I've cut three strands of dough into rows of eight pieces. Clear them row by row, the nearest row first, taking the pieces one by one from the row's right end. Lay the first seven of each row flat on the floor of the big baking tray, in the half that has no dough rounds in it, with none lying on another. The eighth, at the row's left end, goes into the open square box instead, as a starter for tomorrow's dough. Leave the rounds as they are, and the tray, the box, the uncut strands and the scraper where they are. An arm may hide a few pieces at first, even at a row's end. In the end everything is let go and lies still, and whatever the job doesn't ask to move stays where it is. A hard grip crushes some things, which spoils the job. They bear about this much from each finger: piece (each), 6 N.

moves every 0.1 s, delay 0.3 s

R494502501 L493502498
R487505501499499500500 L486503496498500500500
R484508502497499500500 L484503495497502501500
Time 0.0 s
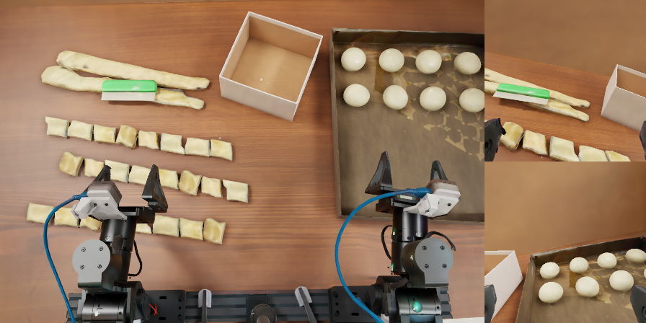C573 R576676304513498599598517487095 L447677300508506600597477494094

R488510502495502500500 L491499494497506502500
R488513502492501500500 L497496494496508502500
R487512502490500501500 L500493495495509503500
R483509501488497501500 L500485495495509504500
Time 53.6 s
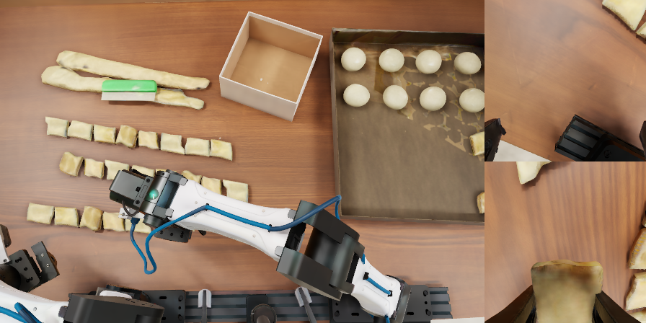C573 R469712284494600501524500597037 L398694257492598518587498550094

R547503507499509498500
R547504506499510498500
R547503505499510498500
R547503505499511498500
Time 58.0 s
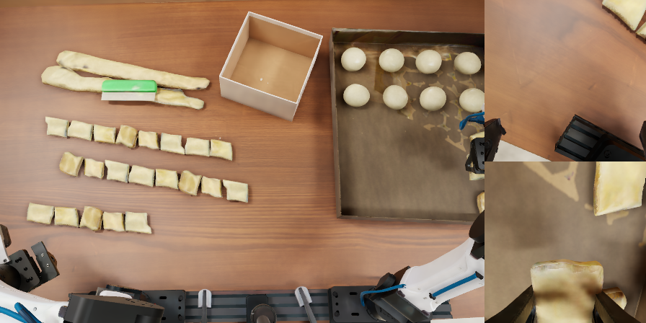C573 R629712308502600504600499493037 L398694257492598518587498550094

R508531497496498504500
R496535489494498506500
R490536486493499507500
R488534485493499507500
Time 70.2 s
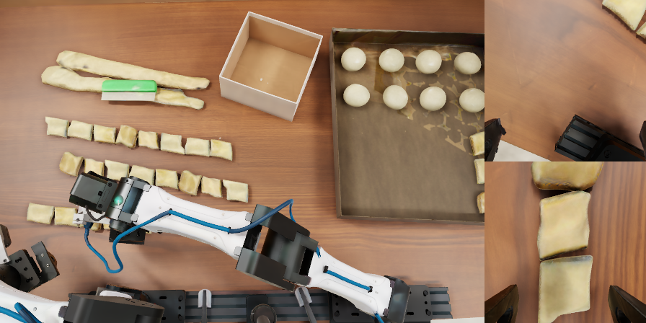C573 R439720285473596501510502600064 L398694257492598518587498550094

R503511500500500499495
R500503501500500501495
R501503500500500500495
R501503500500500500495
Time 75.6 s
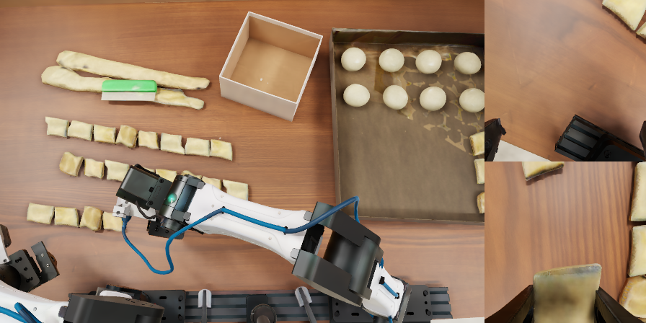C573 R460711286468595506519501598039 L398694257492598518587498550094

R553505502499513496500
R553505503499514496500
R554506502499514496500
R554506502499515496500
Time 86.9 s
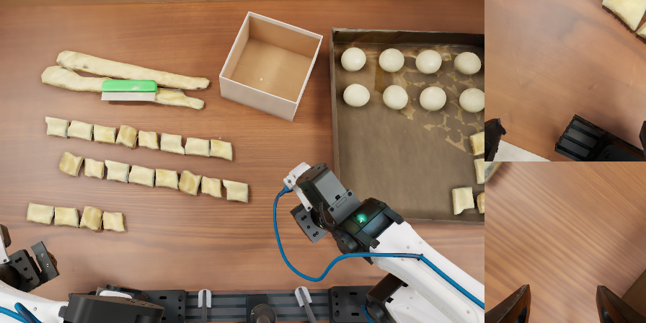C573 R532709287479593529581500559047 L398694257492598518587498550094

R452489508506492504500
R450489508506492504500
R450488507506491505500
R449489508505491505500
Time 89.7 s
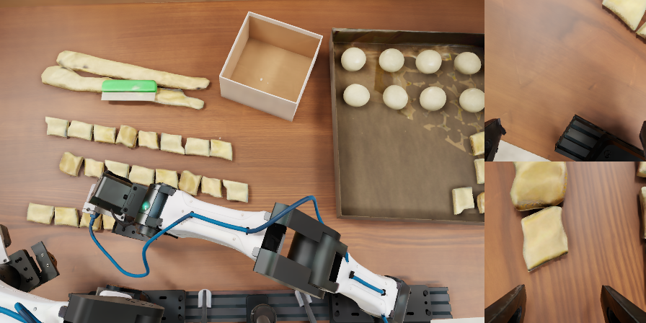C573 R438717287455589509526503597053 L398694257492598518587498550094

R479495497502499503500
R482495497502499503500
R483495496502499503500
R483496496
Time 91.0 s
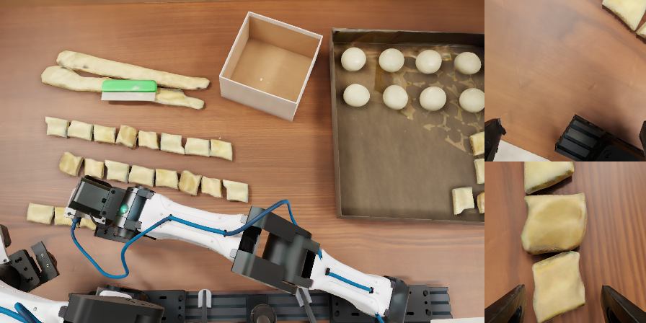C573 R428721287454589508523503597053 L398694257492598518587498550094

R499499502
R500500502
hold
hold
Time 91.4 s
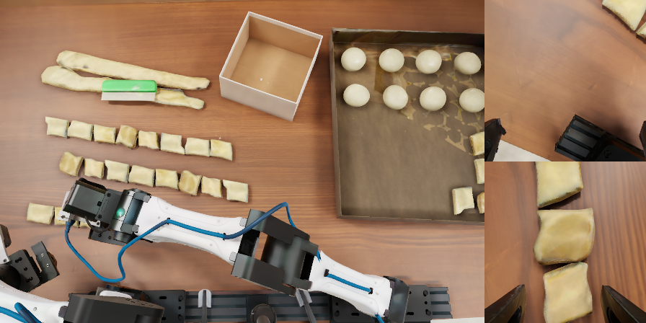C573 R426719285452588508522503598053 L398694257492598518587498550094

hold
hold
R503511500499499498500
R505520500499498497500
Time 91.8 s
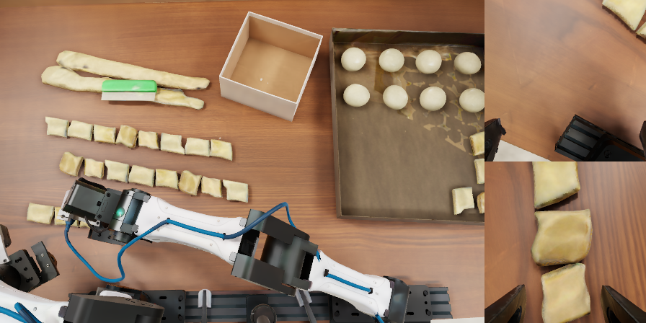C573 R426719286453588509523502597053 L398694257492598518587498550094

R506525500499498497500
R506525500499498498500
R506524500499497498500
R507521500499497497500
R507519499499497497500
R506516499
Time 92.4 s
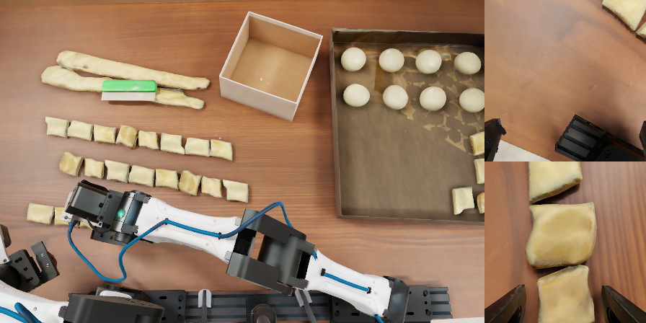C573 R425724286453588509523502597053 L398694257492598518587498550094

R503506500500498500500
R500500500500498502500
hold
R503501501
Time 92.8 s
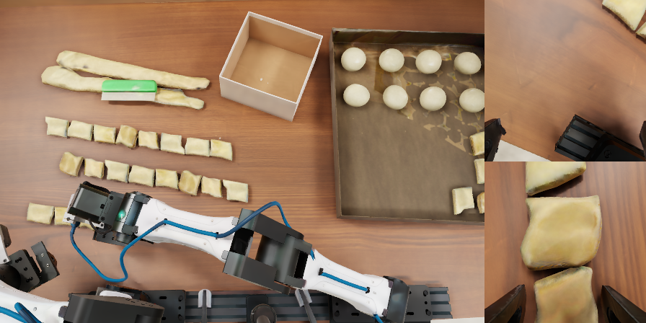C573 R426727286454588508522502598053 L398694257492598518587498550094

R505502500
R504502500
R504502500
R504501500
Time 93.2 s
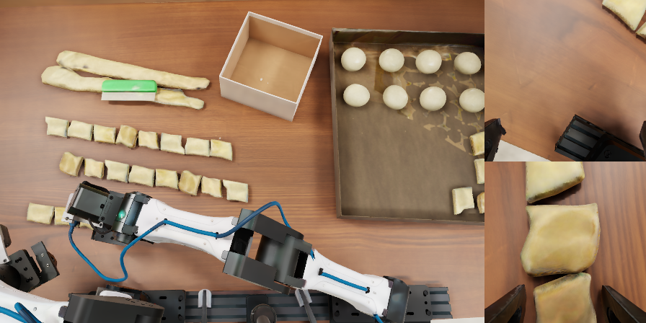C573 R425726286453588509522502598053 L398694257492598518587498550094

R503500499
R504500498
R504500498
R503500498
R502500499
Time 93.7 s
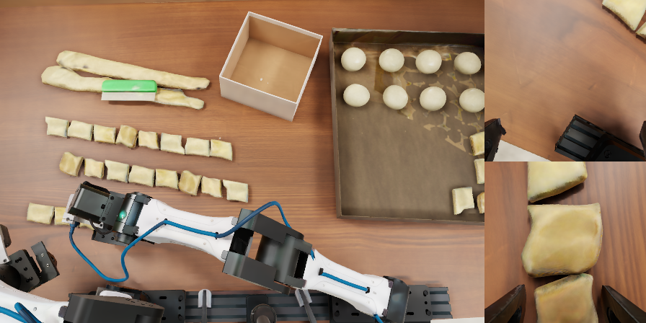C573 R424727286452587508521502598053 L398694257492598518587498550094

R502500499
R502500499
hold
hold
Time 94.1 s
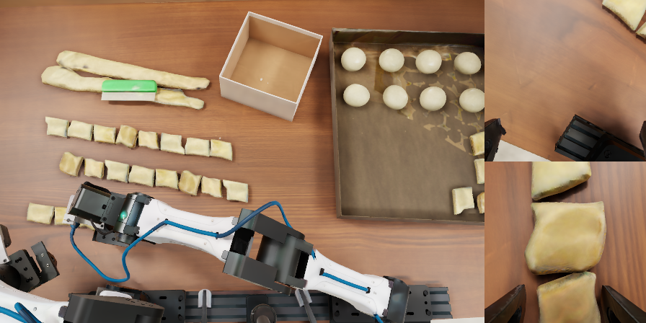C573 R425727285452587508520502598053 L398694257492598518587498550094

hold
R500499500500500499495
R500499501500500500495
R499499501500500500495
R499499501500501500495
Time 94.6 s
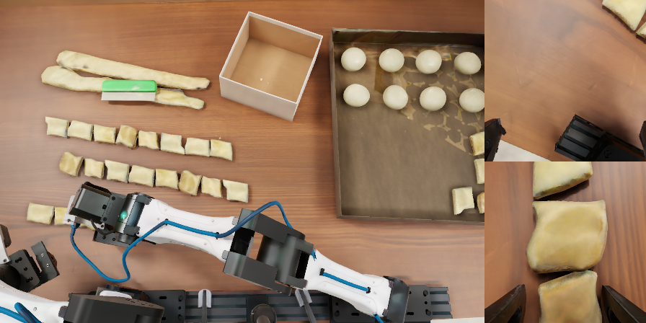C573 R425727285452587507519503598053 L398694257492598518587498550094

R499499501500501500495
R498499502500501501495
R498499502500501501495
R499499501500501500495
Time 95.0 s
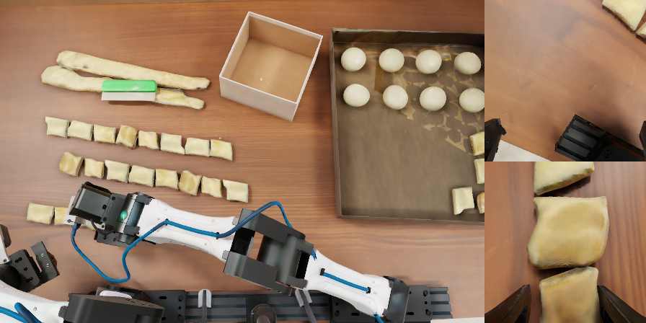C573 R426727285453588507519503598046 L398694257492598518587498550094

R499500501500501500495
R498499501501500501495
R498499501
R498499501
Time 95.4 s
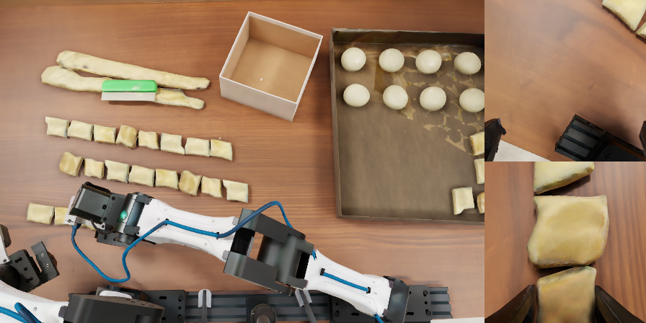C573 R426727285453588507519503598039 L398694257492598518587498550094

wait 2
R499493501
R500488501
R500477501501500502500
R499466501501500504500
R497454502502500506500
R495443503503500509500
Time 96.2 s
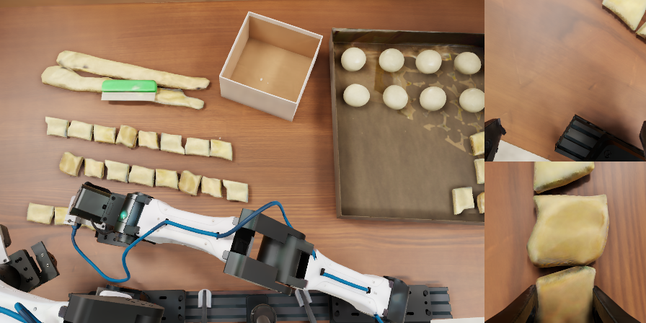C573 R426727285453588507519503598036 L398694257492598518587498550094

R494448503503500508500
R495459503502500507500
R496473503502500505500
R496479502502500504500
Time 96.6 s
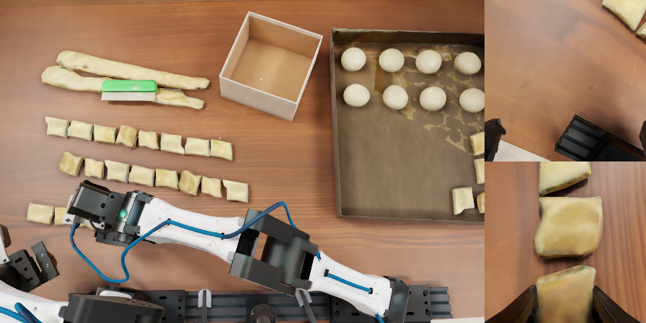C573 R427721285453588507519503598036 L398694257492598518587498550094

R496479502502500504500
R496479502501500504500
R496480502501500504500
R496482502501500504500
R497487502501500503500
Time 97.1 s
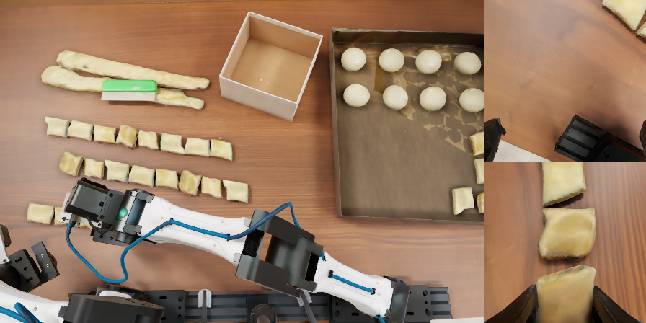C573 R426717285451587507519502598036 L398694257492598518587498550094

R498494502
R499499501
hold
hold
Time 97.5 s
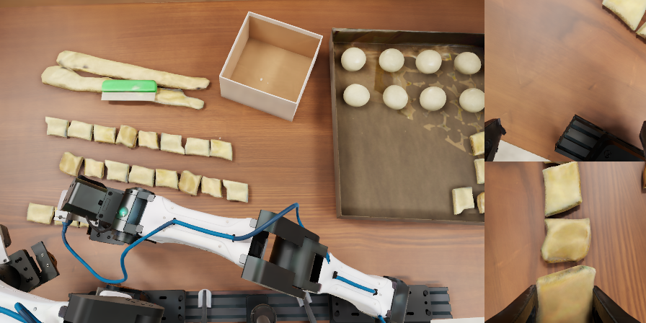C573 R426712285449585508519502598036 L398694257492598518587498550094

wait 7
R504502500
R508502501
R516502502
R523503501499501498500
R530503501499502498500
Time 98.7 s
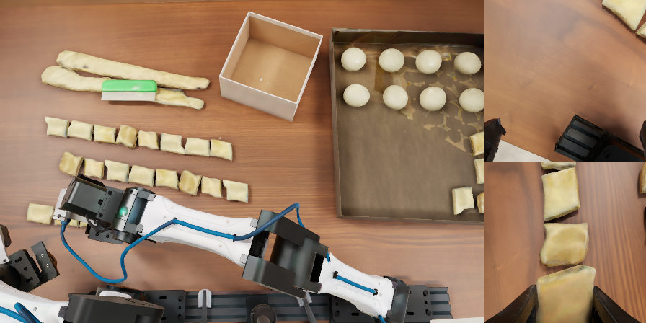C573 R425711286447584509519502598036 L398694257492598518587498550094

R535504501499502497500
R542504501499503497500
R545504502499504497500
R548505503499506497500
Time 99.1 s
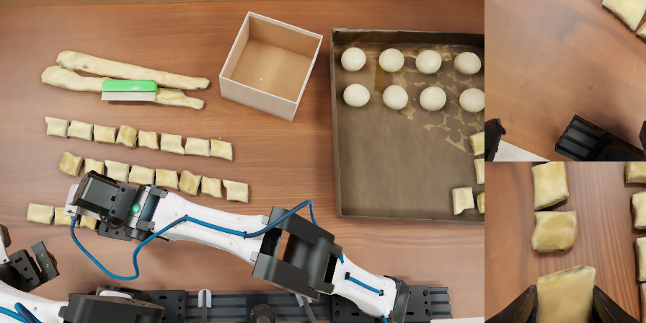C573 R431710287447584510522502598036 L398694257492598518587498550094

R548505503499507497500
R549507503498508497500
R550508503498508496500
R550508504498509496500
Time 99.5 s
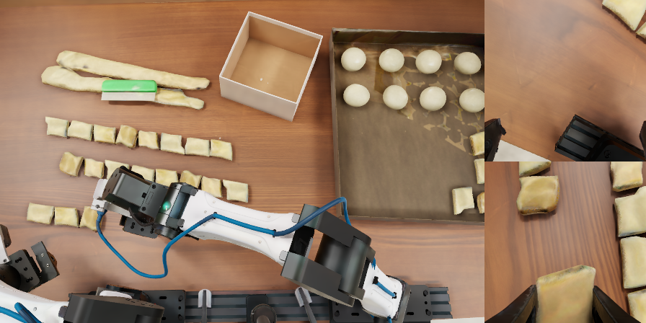C573 R444709289447584513526502597036 L398694257492598518587498550094

R549508504499510497500
R549508503499511497500
R549509503498511496500
R550509503498511496500
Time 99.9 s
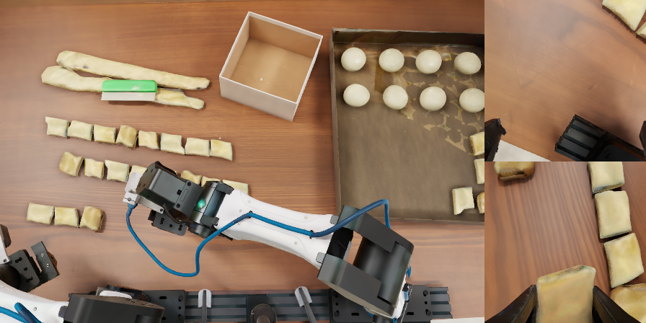C573 R458707291448584517534502594036 L398694257492598518587498550094

R550510504498512496500
R550510503498512496500
R550510503498512496500
R546511502498511497500
